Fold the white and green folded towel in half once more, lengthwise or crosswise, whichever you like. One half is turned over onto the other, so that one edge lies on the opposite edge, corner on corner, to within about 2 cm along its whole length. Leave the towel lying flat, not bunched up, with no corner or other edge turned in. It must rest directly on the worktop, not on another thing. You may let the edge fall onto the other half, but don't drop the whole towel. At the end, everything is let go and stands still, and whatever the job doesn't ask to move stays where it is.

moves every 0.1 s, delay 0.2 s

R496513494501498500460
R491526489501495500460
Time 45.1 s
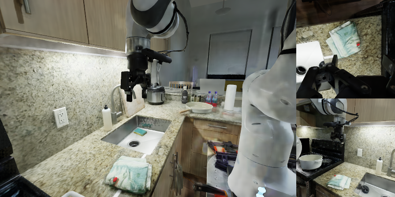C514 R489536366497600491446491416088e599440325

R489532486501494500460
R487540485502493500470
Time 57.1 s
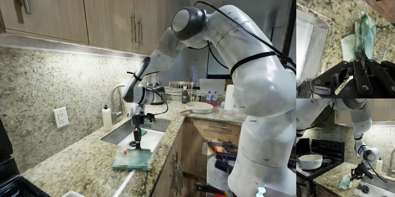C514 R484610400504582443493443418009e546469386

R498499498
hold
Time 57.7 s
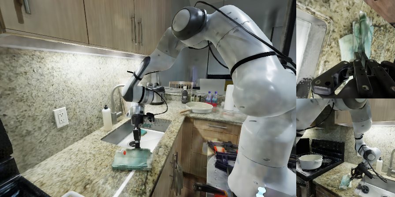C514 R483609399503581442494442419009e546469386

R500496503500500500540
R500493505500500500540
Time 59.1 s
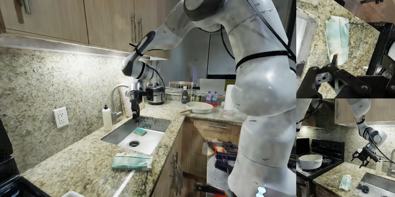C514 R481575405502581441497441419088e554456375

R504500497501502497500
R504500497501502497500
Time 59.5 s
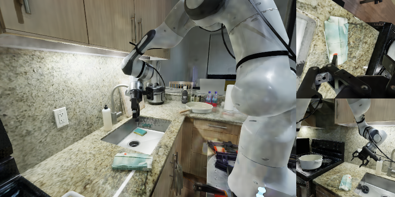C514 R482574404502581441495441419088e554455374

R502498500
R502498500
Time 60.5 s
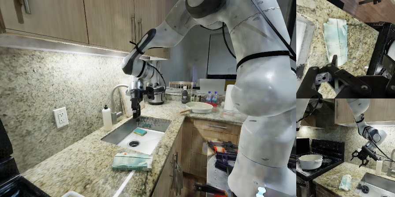C514 R483574403502581442493442419088e555454373

hold
hold
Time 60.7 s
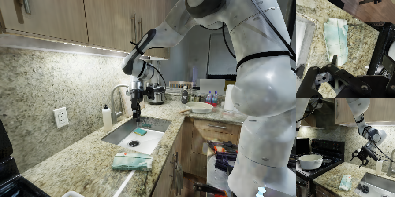C514 R483574403502581442493442419088e555454373

hold
hold
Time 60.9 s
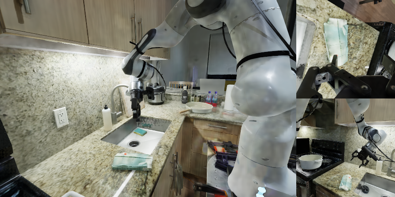C514 R483574404502581442493442419088e555454373

hold
hold
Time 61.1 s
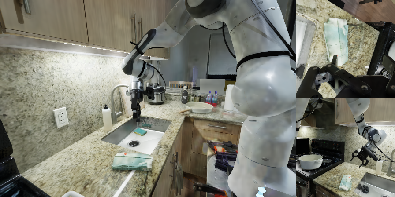C514 R483574404502581442493442419088e555454373

hold
hold
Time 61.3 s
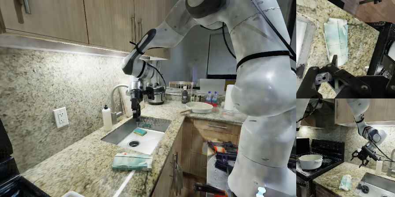C514 R483574404502581442493442419088e555454373

hold
hold
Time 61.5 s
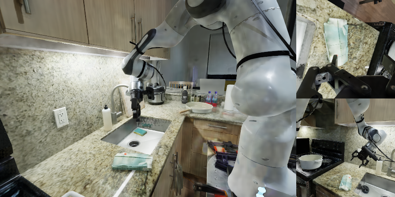C514 R483574404502581442493442419088e555454373

hold
hold
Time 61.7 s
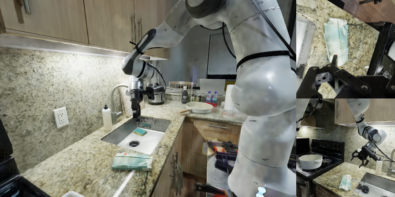C514 R483574404502581442493442419088e555454373

hold
hold
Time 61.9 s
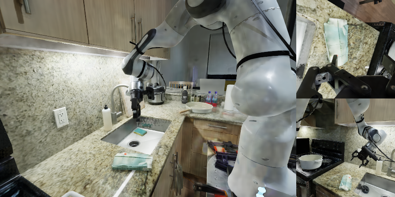C514 R483574404502581442493442419088e555454373

done
